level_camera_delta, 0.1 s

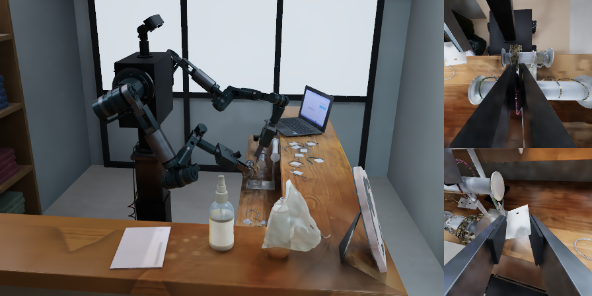R 107 777 1853, 83 55 12, 11 6 -99, 26. L 168 745 1954, -40 92 1, 11 3 99, 2. Camera 712, 0 34 94, 100 0 0

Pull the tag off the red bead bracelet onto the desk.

R525515446504507510494 L496505501499500491498
